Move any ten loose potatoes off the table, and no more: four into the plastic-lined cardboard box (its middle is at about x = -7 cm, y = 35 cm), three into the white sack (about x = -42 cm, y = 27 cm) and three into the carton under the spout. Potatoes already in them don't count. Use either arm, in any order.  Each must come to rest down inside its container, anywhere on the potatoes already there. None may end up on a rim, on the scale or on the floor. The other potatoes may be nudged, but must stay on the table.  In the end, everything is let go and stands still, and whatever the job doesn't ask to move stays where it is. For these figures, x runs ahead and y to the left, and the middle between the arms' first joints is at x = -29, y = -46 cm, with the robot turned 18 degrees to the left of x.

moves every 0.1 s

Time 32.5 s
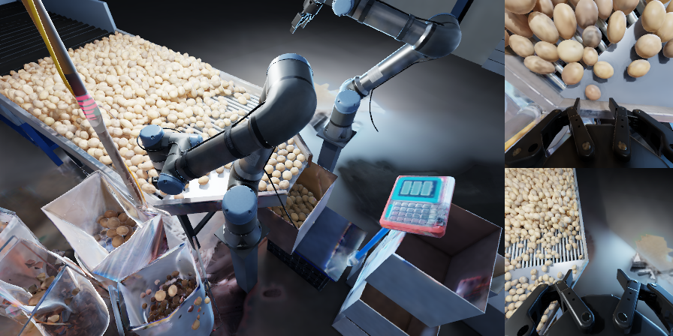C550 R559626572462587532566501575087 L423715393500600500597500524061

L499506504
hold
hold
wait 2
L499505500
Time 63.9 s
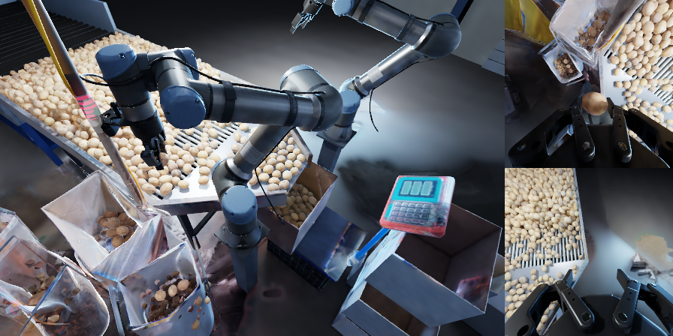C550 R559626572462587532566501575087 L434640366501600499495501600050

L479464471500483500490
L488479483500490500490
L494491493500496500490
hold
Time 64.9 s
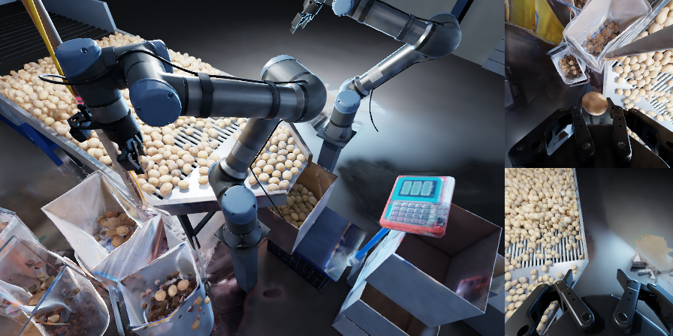C550 R559626572462587532566501575087 L423636358502600500488501599050

L445541480504512496490
L436555478505515495490
L432568477506517495490
L432582479506519495490
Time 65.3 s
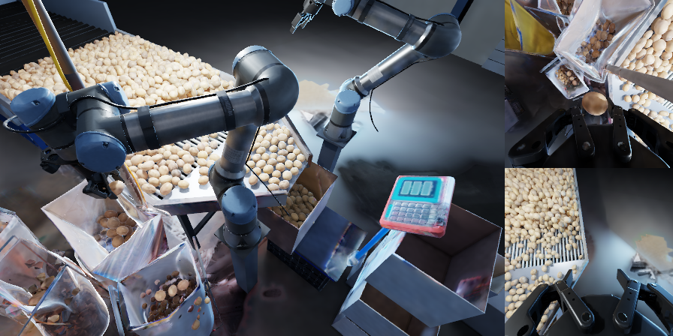C550 R559626572462587532566501575087 L399657350508600505507495600050

L436595482507520495490
L442607486508520494490
L451616491509521495490
L463621496509521495490
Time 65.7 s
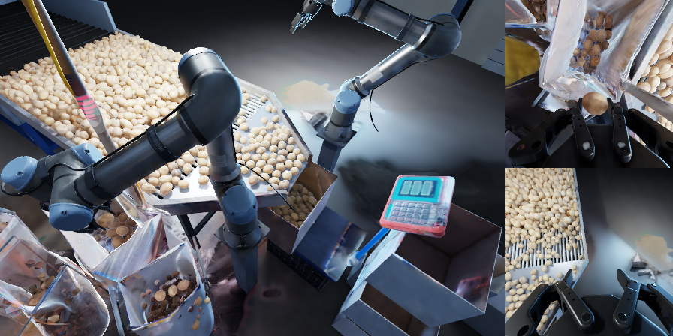C550 R559626572462587532566501575087 L378697346517598511532484593050

L476623502509521495490
L488621507509519495490
L499616512509518496490
L508607515509517497490
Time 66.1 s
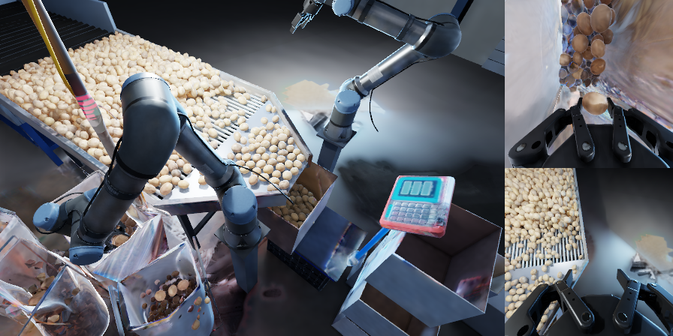C550 R559626572462587532566501575087 L374740348526595517552472580050

L515595517509516497490
L519581516508513498490
L520564515506510498490
L517547512504508499490
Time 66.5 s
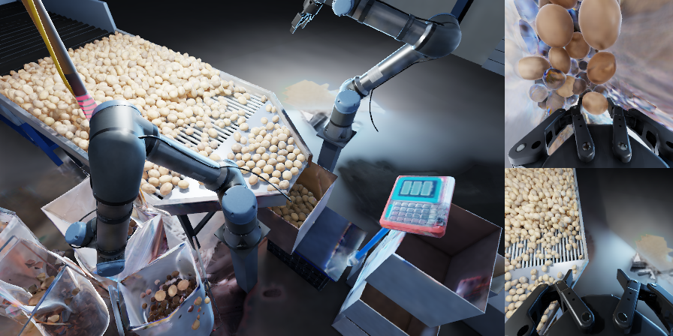C550 R559626572462587532566501575087 L380768353531593521563463568050

L511528508503505499490
L505512503
L502503501
hold
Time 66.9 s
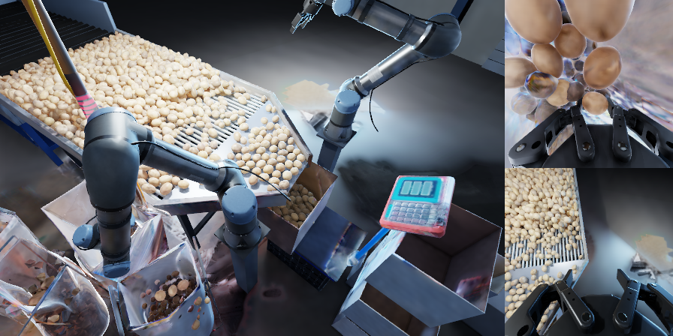C550 R559626572462587532566501575087 L382773355532592521565462565050

hold
hold
L501500500500500500514
L501499500500500500511
L500498500500500500511
